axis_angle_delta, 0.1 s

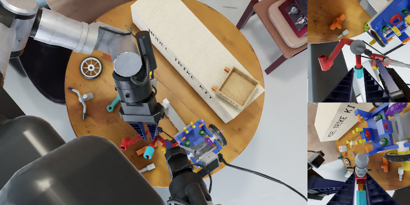R 238 -17 193, 34 62 -70, -30 -64 -71, 22. L 211 35 203, -26 -62 -74, 64 -68 35, 22. Camera 166 -33 1312, 11 12 -99, 74 -67 0

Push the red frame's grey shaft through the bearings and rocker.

right position: 0.0 0.0 0.0; rotation: 0.30 0.71 -0.64 2.1; gripper: 0.0
left position: 0.0 0.1 0.7; rotation: 0.48 0.77 0.42 2.3; gripper: 2.1
